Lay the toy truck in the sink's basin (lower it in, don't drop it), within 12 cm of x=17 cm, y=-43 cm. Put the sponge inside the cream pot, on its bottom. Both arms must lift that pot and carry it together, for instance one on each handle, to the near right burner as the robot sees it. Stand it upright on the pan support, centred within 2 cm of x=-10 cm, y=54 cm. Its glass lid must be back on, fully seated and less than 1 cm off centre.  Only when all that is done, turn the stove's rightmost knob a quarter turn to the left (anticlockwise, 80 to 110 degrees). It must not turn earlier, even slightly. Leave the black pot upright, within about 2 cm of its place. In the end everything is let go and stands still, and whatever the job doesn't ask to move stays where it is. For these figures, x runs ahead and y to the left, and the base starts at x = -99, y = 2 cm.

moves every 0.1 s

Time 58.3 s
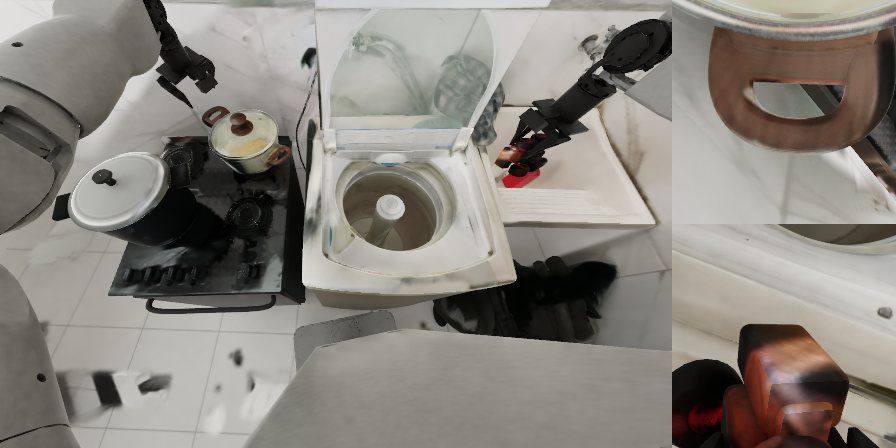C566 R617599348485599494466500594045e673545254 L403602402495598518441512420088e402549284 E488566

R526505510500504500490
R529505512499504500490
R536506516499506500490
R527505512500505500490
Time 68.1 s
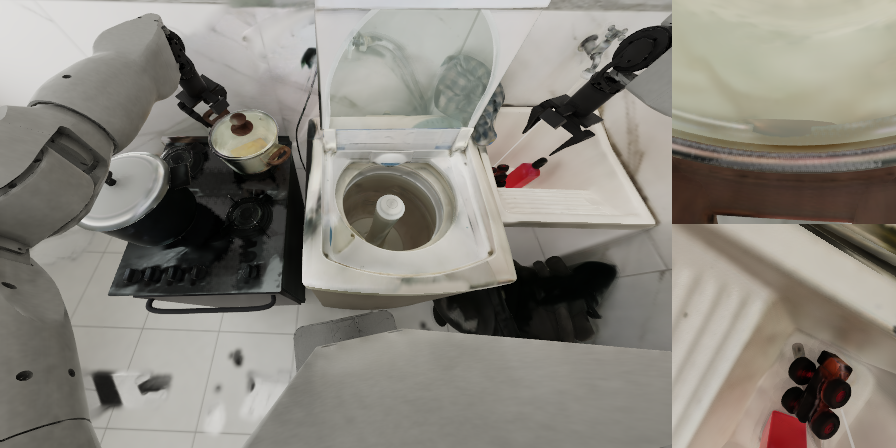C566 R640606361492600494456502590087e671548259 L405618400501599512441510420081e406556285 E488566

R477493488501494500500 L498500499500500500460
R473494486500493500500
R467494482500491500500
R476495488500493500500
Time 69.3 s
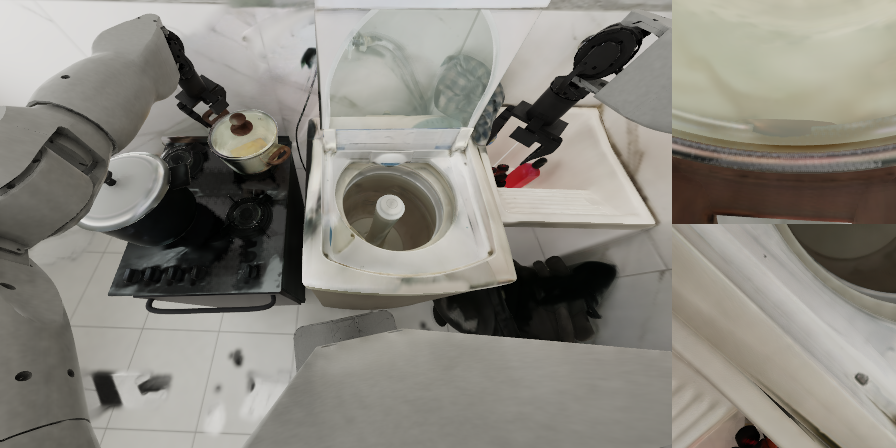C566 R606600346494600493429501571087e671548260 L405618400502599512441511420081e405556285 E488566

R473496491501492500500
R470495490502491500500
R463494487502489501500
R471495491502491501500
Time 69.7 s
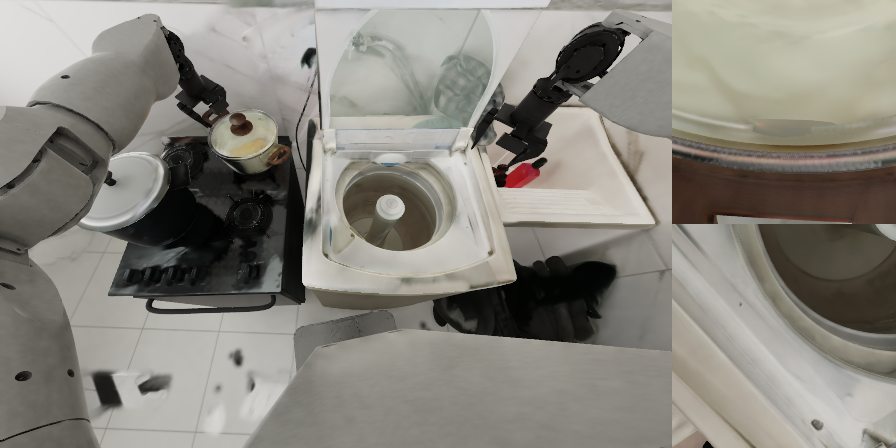C566 R594599342494600494422499562087e669549264 L405618400502599512441511420081e405556285 E488566

R472496493502491501500
R468495493503490501500
R462494491503488501500
R470495493502491501500
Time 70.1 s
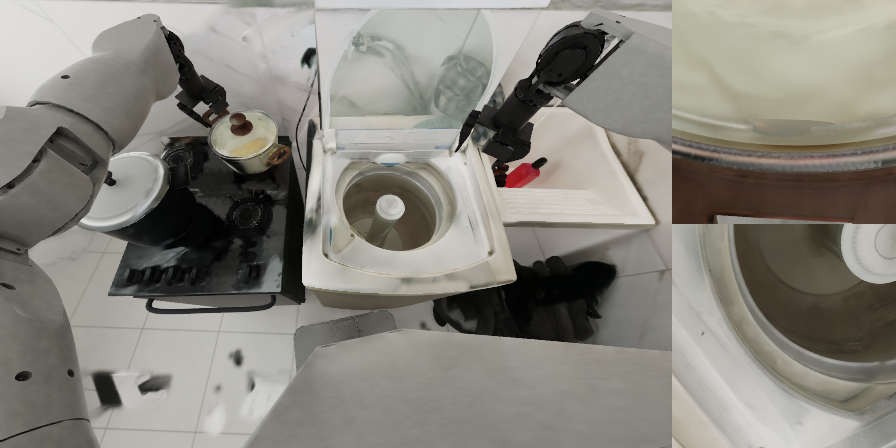C566 R583597340494600496414497551087e666550269 L405618400502599512441511420081e405556285 E488566

R470496495503490501500
R467496495504489501500
R461494494504487502500
R471495496503491502500
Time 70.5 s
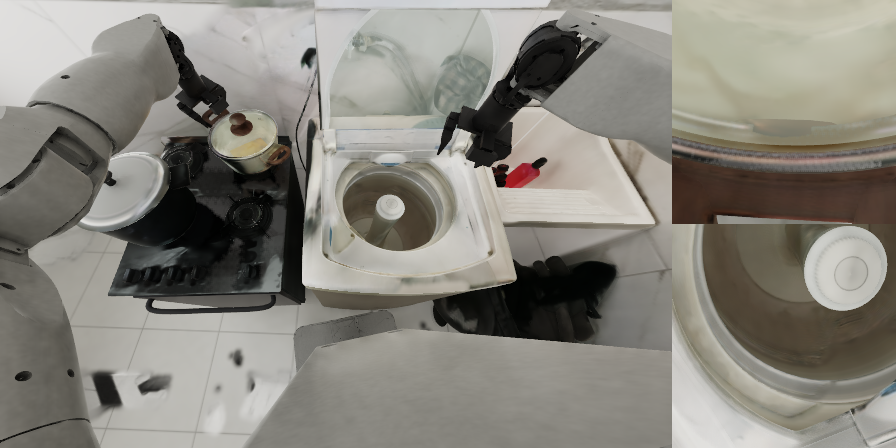C566 R573596338493600499409494540087e663551274 L405618400502599512441511420081e405556285 E488566

R470496497504490502500
R467497498504488502500
R463496497505487502500
R458495498506486503500
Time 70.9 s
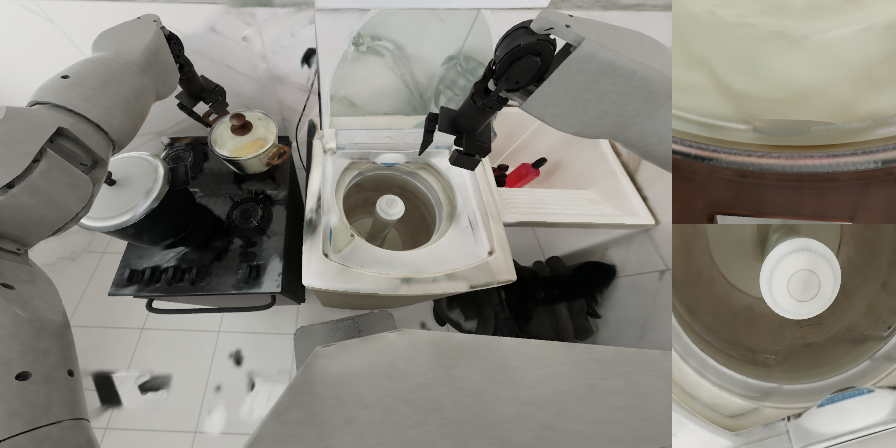C566 R559595338491599504403490524087e658553281 L405618400502599512441511420081e405556285 E488566

R458495498506485503500
R464496500505487502500
R463496500505487502500
R461496501506486503500e481497521
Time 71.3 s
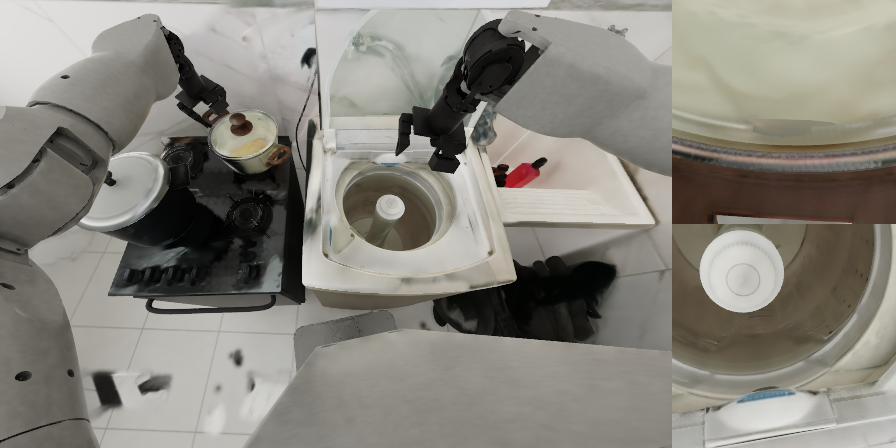C566 R545594339486599510401486505087e651554289 L405618400502599512441511420081e405556285 E488566

R464497500505487503500e483495518
R466495501506487503500
R464495502507486503500
R466497501505488502500
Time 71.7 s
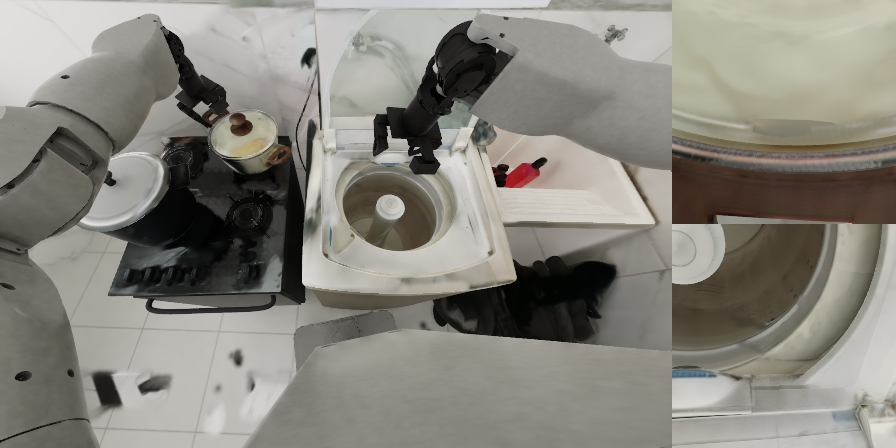C566 R532593340481597515403483485087e644554296 L405618400502599512441511420081e405556285 E488566

R464498500505487502500
R462499502506487503500
R465499501505488503500
R464501501505488502500
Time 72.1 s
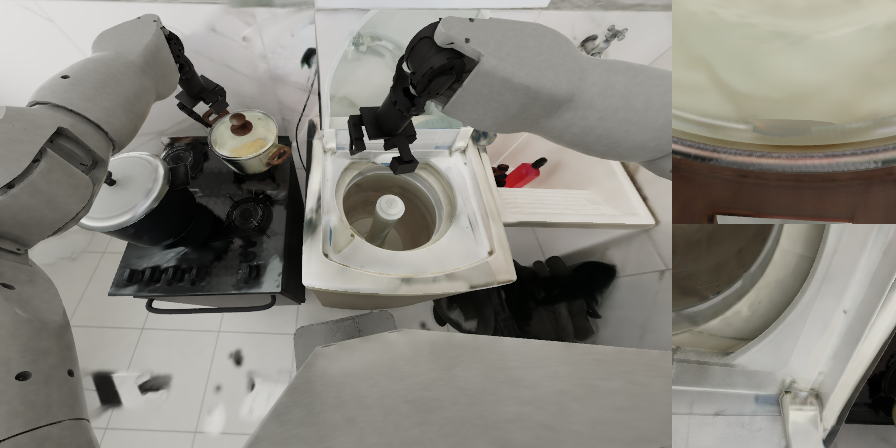C566 R518591341475595520407482468087e636556303 L405618400502599512441511420081e405556285 E488566

R463504503505487501500
R461505503505487501500
R459506502505488501500
R460508503505489501500
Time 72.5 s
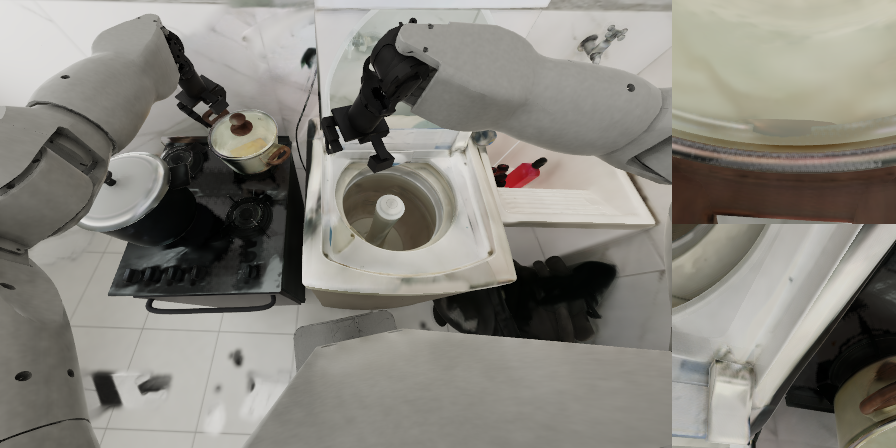C566 R504592344470592524414484451087e626559309 L405618400502599512441511420081e405556285 E488566

R460510503505488501500
R472508501503492500500
R473510501503493500500
R469510504504491500500
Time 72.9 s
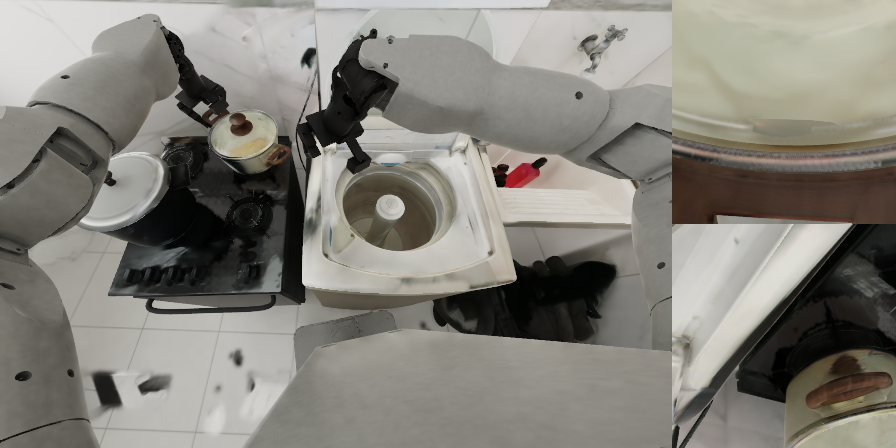C566 R491594346466590526421488440087e616562314 L405618400502599512441511420081e405556285 E488566

R464513507505490500500e472499511
R473510502503493500500e479492510
R473507502504493499500
R468502508506492500500
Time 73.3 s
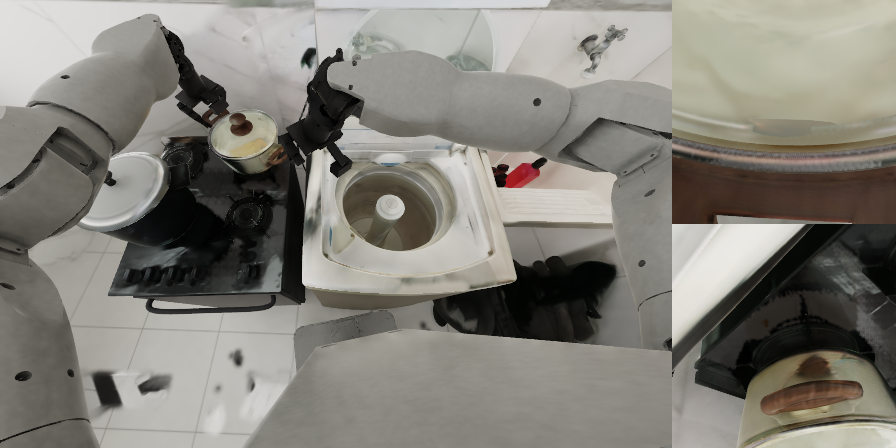C566 R480599348464589528428492431087e607561317 L405618400502599512441511420081e405556285 E488566

R468508510506493500500
R472509502503494500500e478486509
R477509498501494500500e483478509
R481503505503495500500
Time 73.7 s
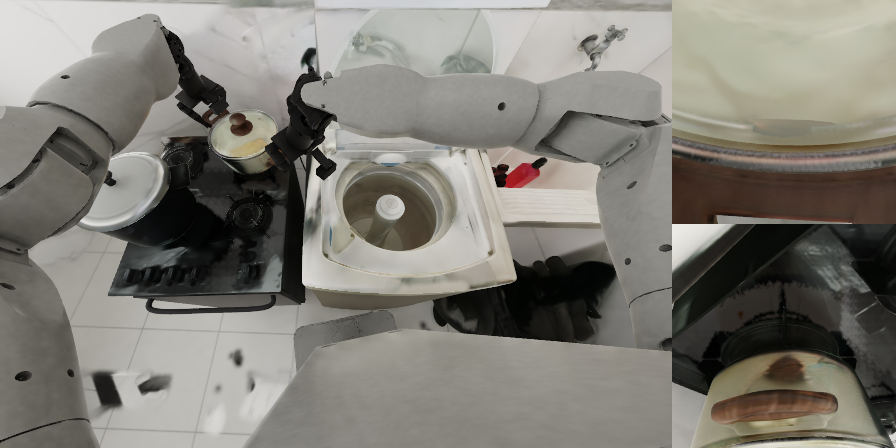C566 R470604349462588527435496424087e600559320 L405618400502599512441511420081e405556285 E488566

R483493511505497501500
R487499504503498500500e489482505
R490504500501498500500e492480505
R492500503502498500500
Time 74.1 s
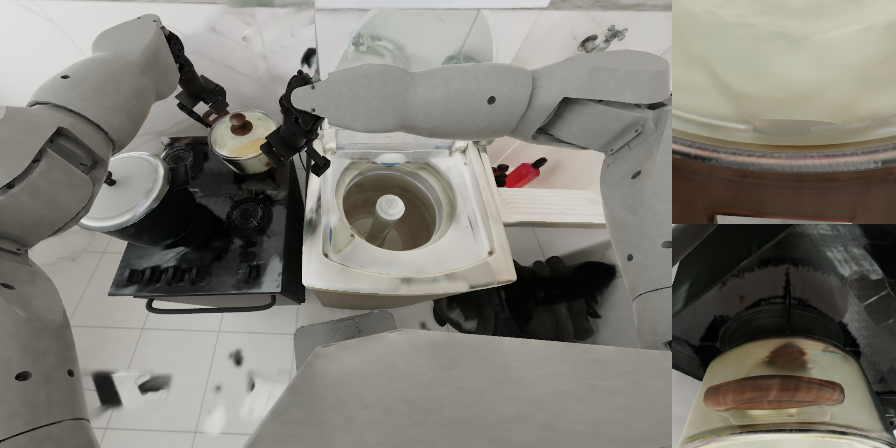C566 R467605352462587530437499422087e596554322 L405618400502599512441511420081e405556285 E488566

R489494504
R491499503501498500500
R492502501e493491502
R494502500501498500500e495490502
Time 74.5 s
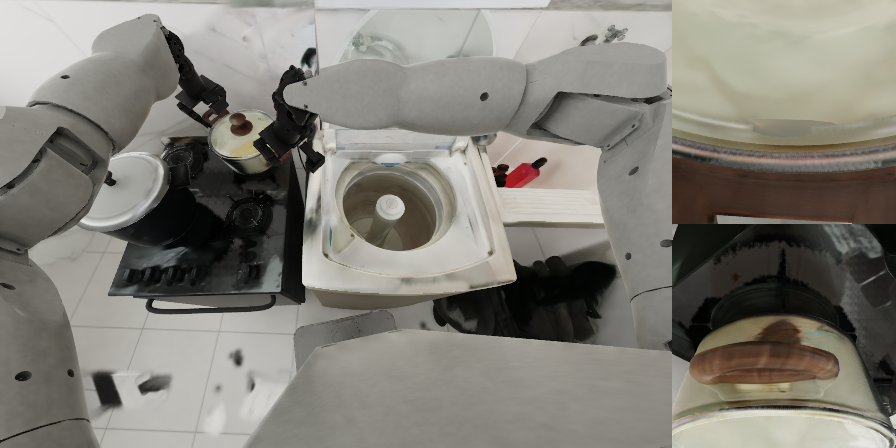C566 R464604353460587530439499421087e594553323 L405618400502599512441511420081e405556285 E488566

R497499500
R499498501
hold
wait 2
R499508504
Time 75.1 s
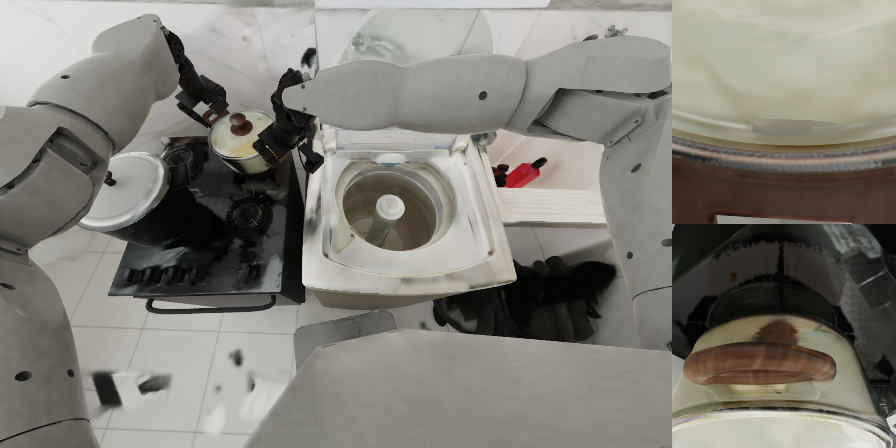C566 R463605353460586531440500420087e593551323 L405618400502599512441511420081e405556285 E488566

R499516509
R499521513
R498525510
R495522507
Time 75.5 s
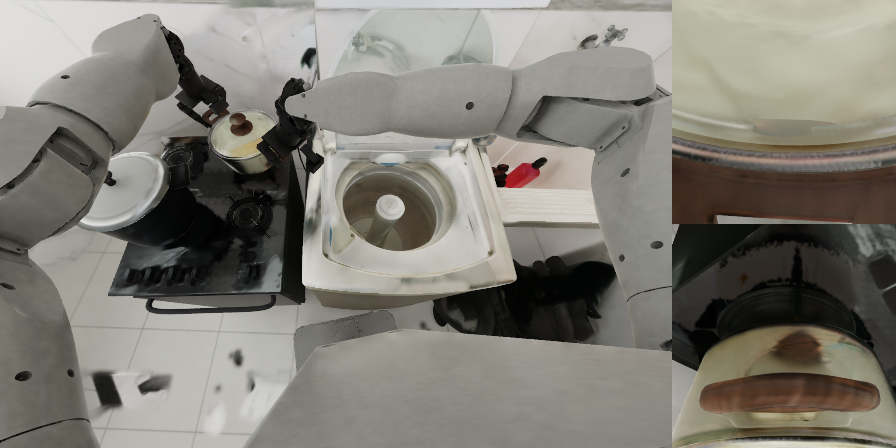C566 R463611358460586531439501420087e592554323 L405618400502599512441511420081e405556285 E488566

R493516506
R494509503
R494508502
R495508502
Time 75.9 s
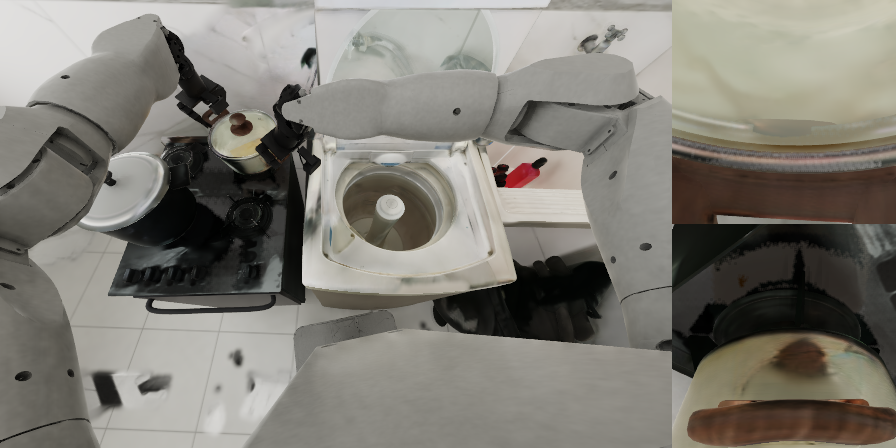C566 R460614360459586531439500420087e589556323 L405618400502599512441511420081e405556285 E488566

R495509503
R497507501
R497506501
R496506501
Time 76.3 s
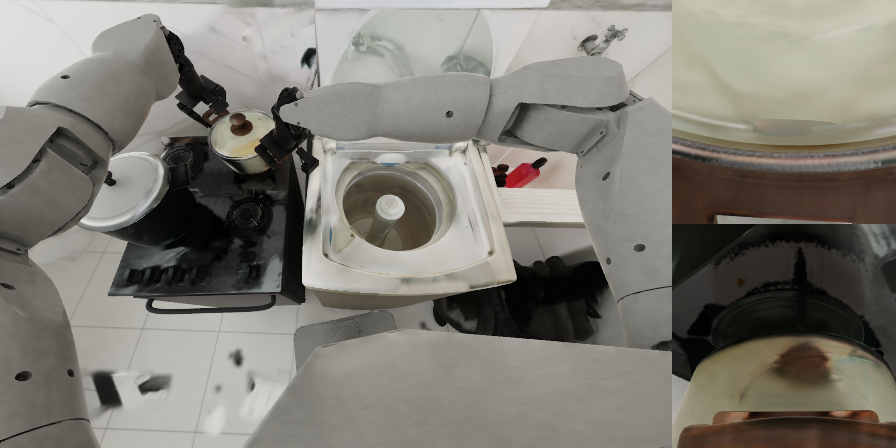C566 R459616361459586531439500420087e587557323 L405618400502599512441511420081e405556285 E488566

R495507502
R495508501
R498506500499500500460
R500504500499500500460
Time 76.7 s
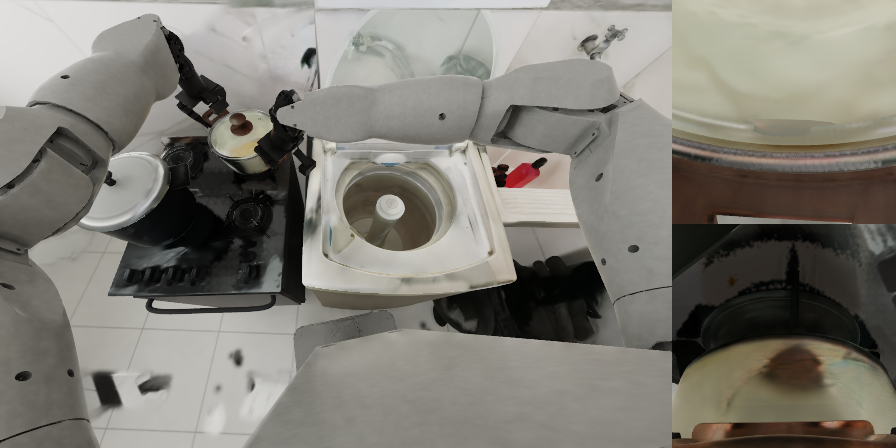C566 R457618361458586530440499420075e586558323 L405618400501599512441511420081e405556285 E488566

R502502501500501499460
R501502501500501499460
R502502502500501499460
R503502503500501499460
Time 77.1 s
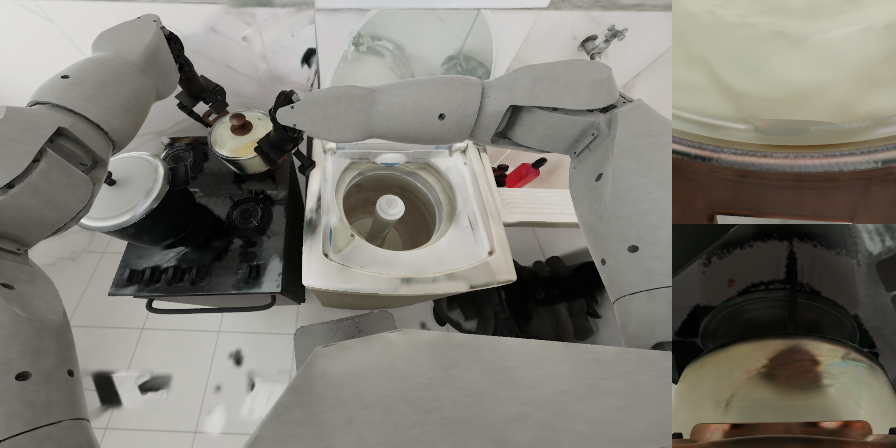C566 R457618361458586530440499420074e585558323 L405618400501599512441511420081e405556285 E488566

R503502503
R502501502
R501501501
hold
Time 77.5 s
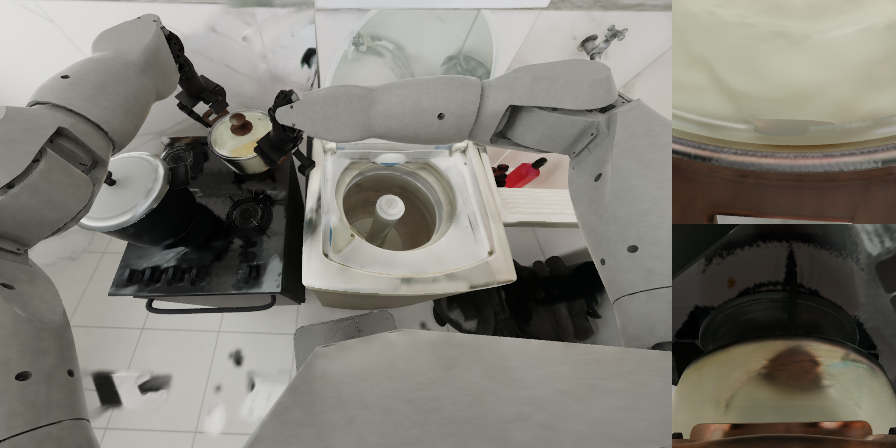C566 R457618361459586530440499420074e585558323 L405618400502599512441511420081e405556285 E488566

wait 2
R501493501 L500492500
R501485500 L501484500
R500477495501502500490 L502477498500501500490
R499471490501503500490 L503471495500503500490
R497473481502507501490 L507471493500507500490
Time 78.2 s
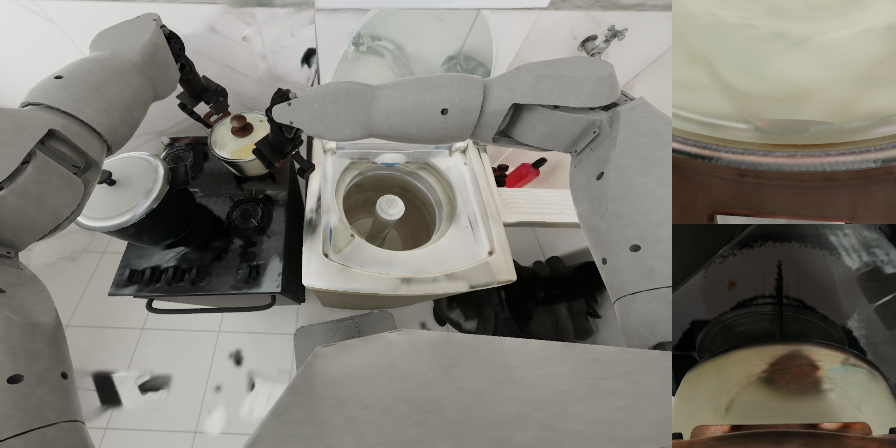C566 R458617357462588528437498422074e585557323 L407617398503599510439510422081e404556284 E488566

R494477472503510501490 L510473492501510500490
R493484466503512502490 L512481488501512501490
R492488464502512502490 L511487485501512501490
R492489465502512502490e487520497 L513489485501512501490
